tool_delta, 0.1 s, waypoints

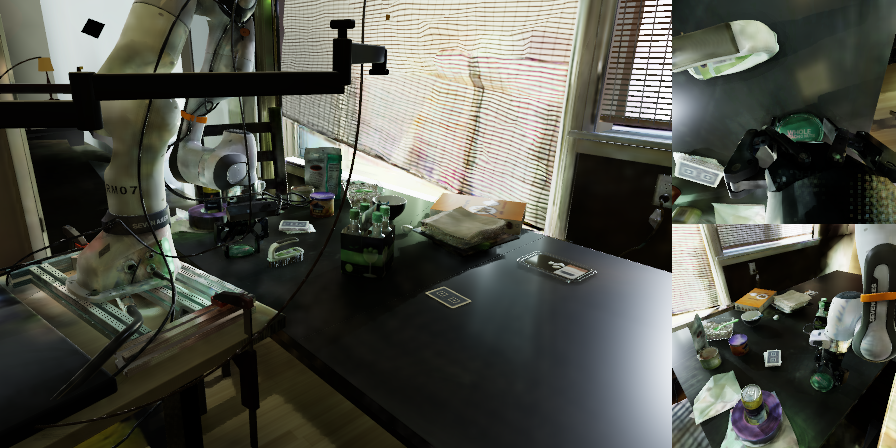R -253 541 1272, -4 100 8, -89 0 -46, 82. Camera 545, 0 33 94, 100 -1 0

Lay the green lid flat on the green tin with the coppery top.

R498500480500500500460
